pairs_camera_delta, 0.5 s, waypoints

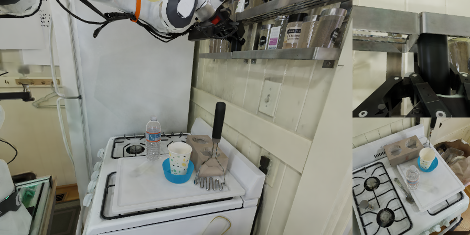R 239 -293 673, 74 38 55, -46 -30 83, 38. Camera 493, 6 -94 -32

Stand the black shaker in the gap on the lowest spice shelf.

position x=+1 y=+1 z=+2 rotation rx=-0.2 ry=-0.5 rz=+0.3 grip=-38
